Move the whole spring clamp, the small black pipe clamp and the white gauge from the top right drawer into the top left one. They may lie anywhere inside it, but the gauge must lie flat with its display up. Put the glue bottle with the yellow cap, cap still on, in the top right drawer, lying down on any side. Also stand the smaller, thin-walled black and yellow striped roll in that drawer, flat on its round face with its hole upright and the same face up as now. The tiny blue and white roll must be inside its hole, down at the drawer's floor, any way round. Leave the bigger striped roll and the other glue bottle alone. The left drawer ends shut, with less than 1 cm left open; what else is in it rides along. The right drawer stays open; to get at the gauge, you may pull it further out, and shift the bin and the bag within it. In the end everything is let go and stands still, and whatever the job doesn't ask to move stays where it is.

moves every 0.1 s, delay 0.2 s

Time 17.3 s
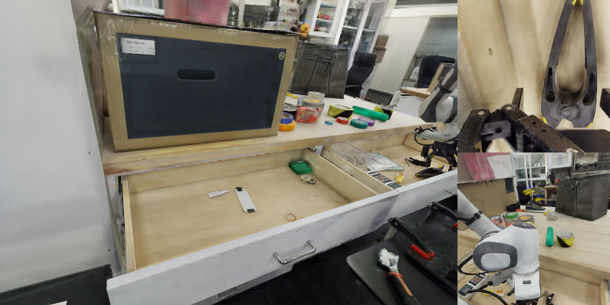C528 R738610452512597481476522595079e677470390

R503511508503500501500
R503510508503500501500
R503509508503500501500
R502508508503500502500
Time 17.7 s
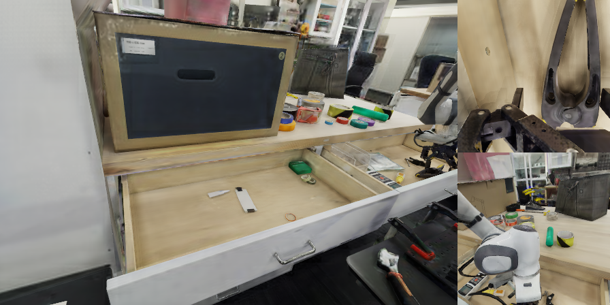C528 R739611452513597480476522594079e678471391

R502508508503500502500
R502507508503500502500
R503507507503500501460
R503505504502500501460
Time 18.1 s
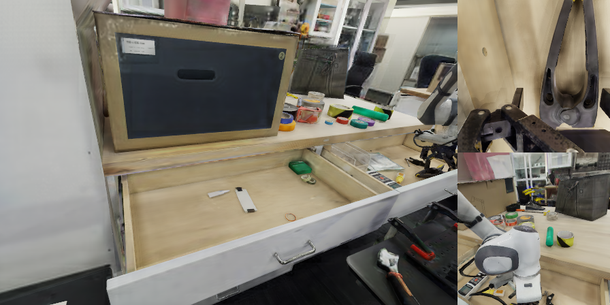C528 R739612452512597481476521595079e678472391

R501504502501499500460
R500503500500499500460
R498499499500499500460
R498499499500499500460
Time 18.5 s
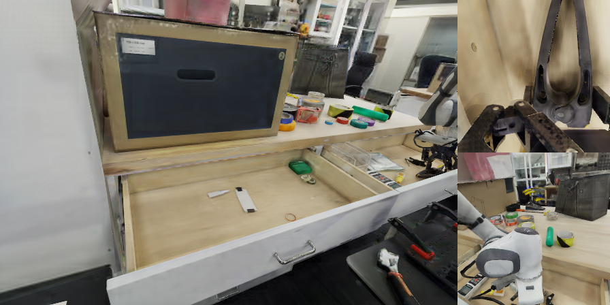C528 R740613454511598483477519595061e680472391

R496485503500499500460
R494472506
R491452511
R488434512
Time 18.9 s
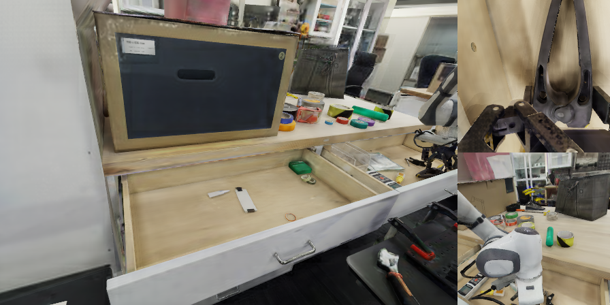C528 R740613454511598483477519595061e680472391

R487433508
R488438503497499500490
R492457495496499499490
R496473490495499498490
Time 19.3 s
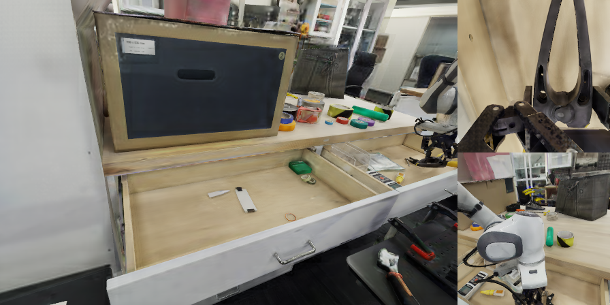C528 R738600461510599487476515596061e679467388

R498485487495499497490
R499490486495499497490
R499490486495499497490
R499490486495500497490
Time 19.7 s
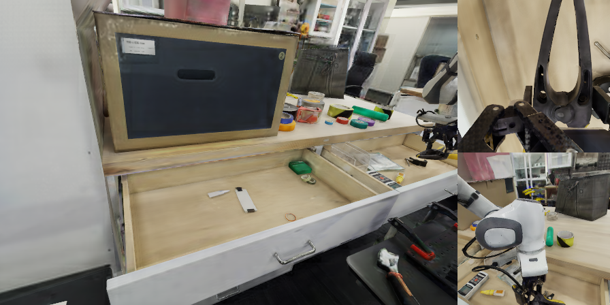C528 R736594462509599487476515596061e678463386

R498490488496500498490
R497492492
R497493494
R499495496
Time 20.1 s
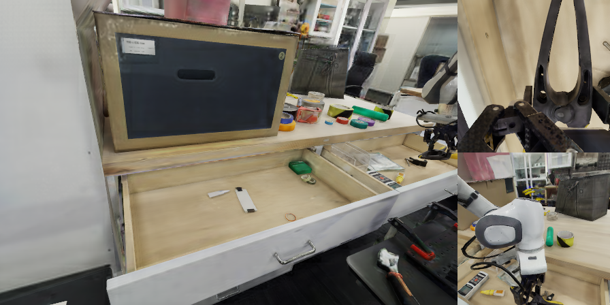C528 R737593460512598483475519595061e677463386

R500498498
hold
hold
R500502501
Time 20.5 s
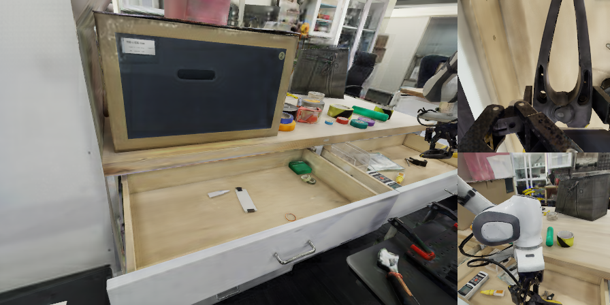C528 R736591459512598483476520595061e676461385

R500502502
R500501502
R500501502
R500501502
R500501502
R500501502
R500501502
R500501502
R500501502
R500501502
R501501502
R501501502
R501501502
R489497498
R476493494
R453486485
R432479476
R415475468501498499490
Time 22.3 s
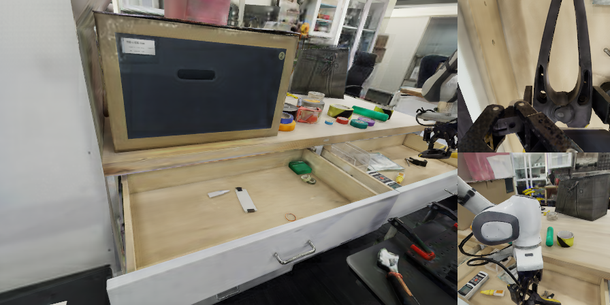C528 R733591459511598483475520595061e675460385

R407473461501495499490
R406477455502486499490
R408481451502479500490
R411487449502473500490
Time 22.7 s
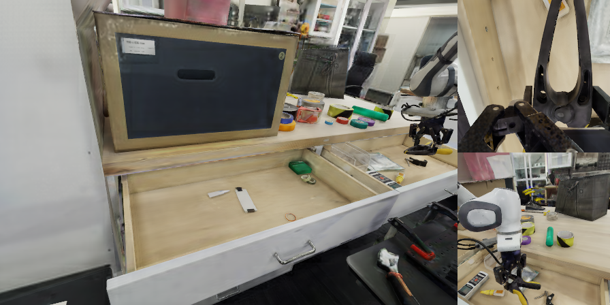C528 R710586454512598482471521594061e666451378

R411491448501471501490
R411494449501470501490
R411495451502470502490
R411495452502469502490
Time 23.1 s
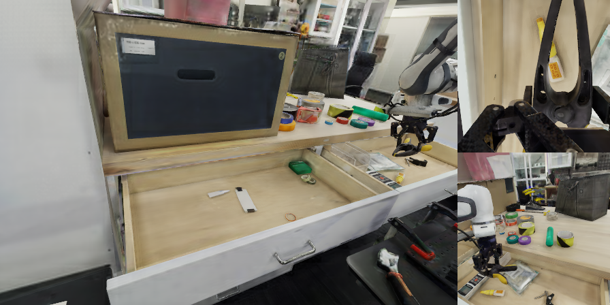C528 R684584444517597486447521582061e659441366

R412495452502469502490
R413495453501469501490
R414496454501469501490
R415496455501469501490
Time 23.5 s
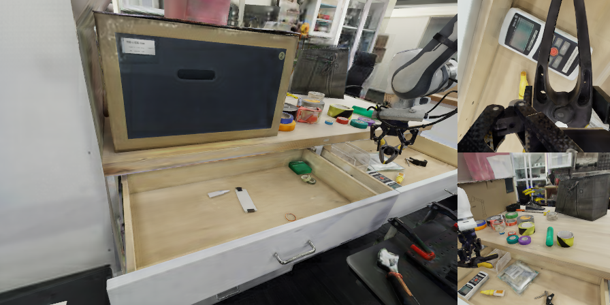C528 R656583432520598492423521561061e654435356

R415497457501469502490
R416498457501470502490
R417498458501469501490
R418499459501469501490
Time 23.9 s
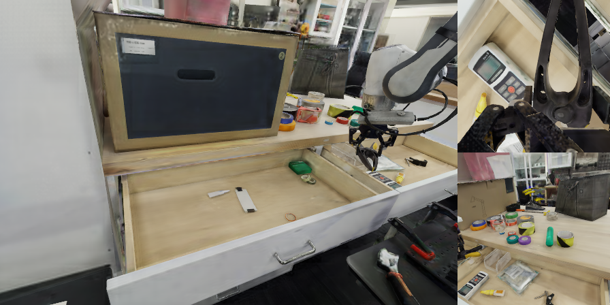C528 R629583421521598499408520533061e649433350

R418499460500468501490
R417499461500468501490
R416500464500467501490
R416505468500466500490
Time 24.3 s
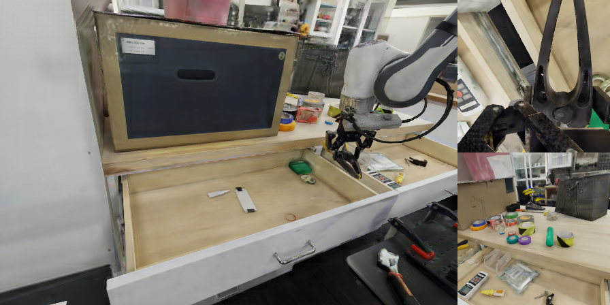C528 R603582409520598506402519503061e644433346

R415512470500465499490
R426530476499468499490
R436546481499472498490
R457562491499481498490
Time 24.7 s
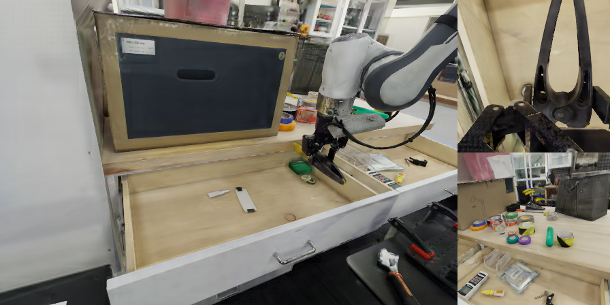C528 R578581398515598514406518471061e637435345

R473573499499489499490
R486570505499495499490
R495562508
R498547508
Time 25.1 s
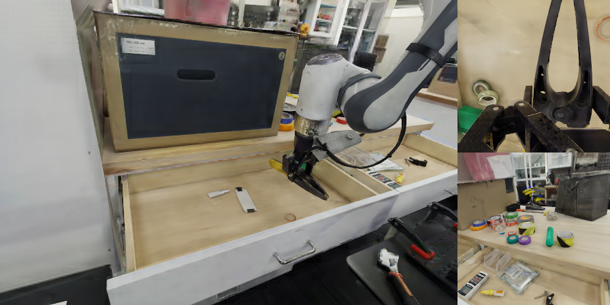C528 R565595393513598515414519453061e625443351

R498534507
R497522505
R497515504
R498511503
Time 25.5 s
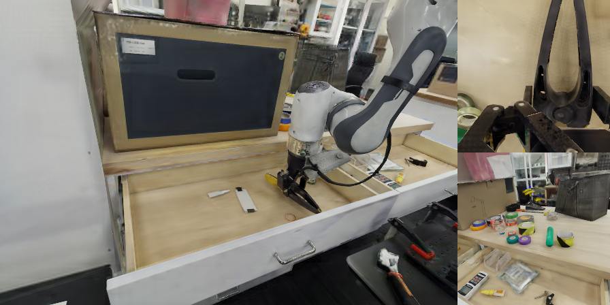C528 R565609395514598514414519452061e617451357

R499510502
R499509501
R500507501
R500506501
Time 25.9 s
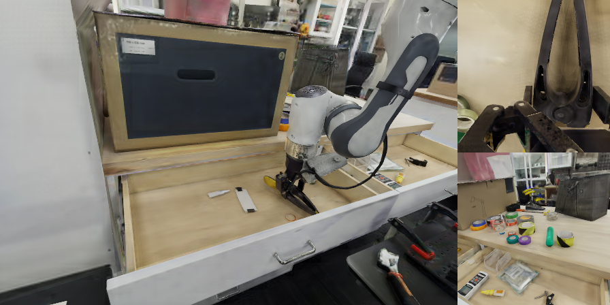C528 R564611396514598514414519452061e615453358

R500505501
R500505501
R500505501
R500505500
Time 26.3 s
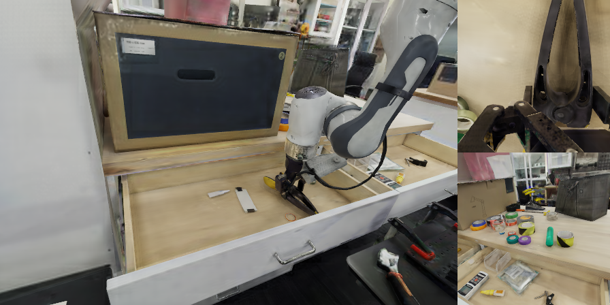C528 R564611396514598514414519452061e615454358

R500503500
hold
hold
hold
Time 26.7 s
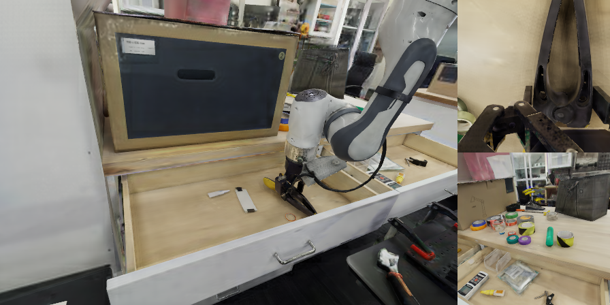C528 R564613396514598515414519452061e614455357

hold
R500499500500500500514
R501499499500499500514
R499485497500499500514
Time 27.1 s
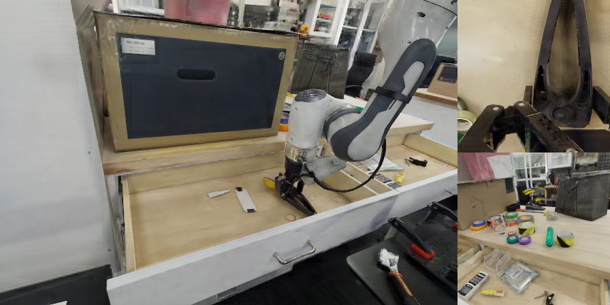C528 R564613396514598516414520452061e614455357

R498471496499500500507
R500445495
R506422492
R531415498498508499500
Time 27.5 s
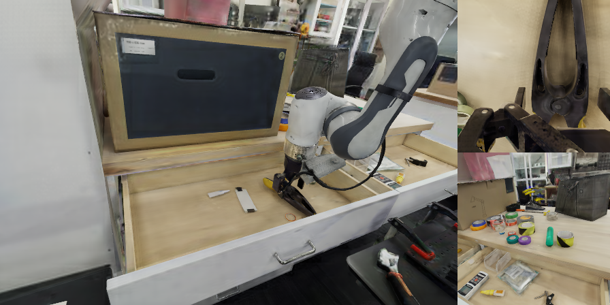C528 R562610397512598517414519452075e615453356

R557417505498516500500
R583441514497524501484
R599465520497528502483
R605484523497529502487
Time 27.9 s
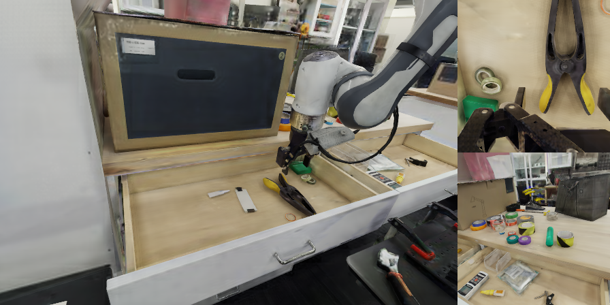C528 R565589401512598518410518461073e627441350

R603495524497530503500
R596499524497531504500
R592499524498531505500
R589498525499531506500
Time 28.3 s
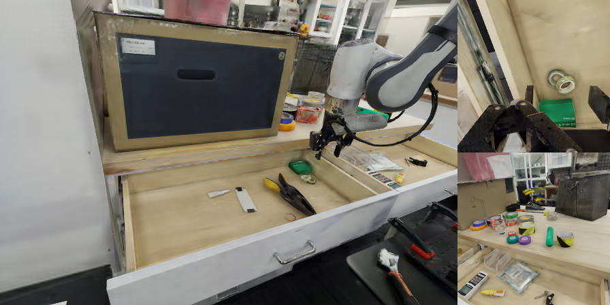C528 R594583413515598514402517489059e641434348

R588498526499531506500
R587498526499531506500
R586498527499531506500
R585498528499530506500
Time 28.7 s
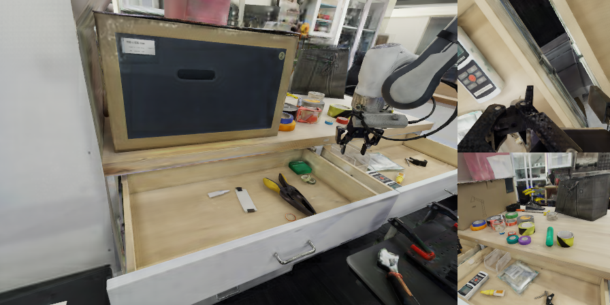C528 R622583425516598509403513520059e649433350

R584499531499529506500
R583500534500529506500
R583502537500529505500
R583505539499529505500
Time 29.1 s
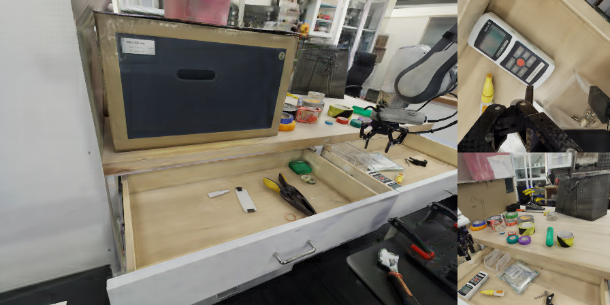C528 R649581435513599506414509550059e655434353

R583507540498529505500
R583508540497528505500
R583508540497528505500
R582509540497528506500
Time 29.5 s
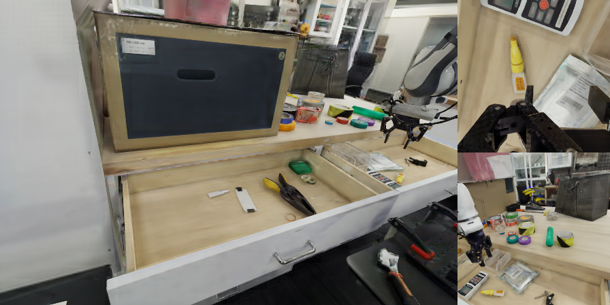C528 R675580447511599505433503575059e660436359

R581509541497529506500
R581510542497529507500
R581511544498529507500
R579520544498530507500
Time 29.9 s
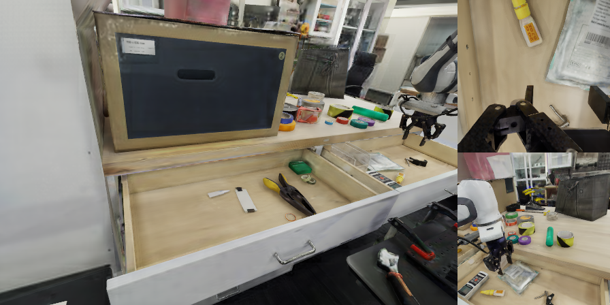C528 R701580458509600503459501591059e666443369

R577529545499531508500
R567539541499529508500
R558546538499527508500
R541544531499521507500
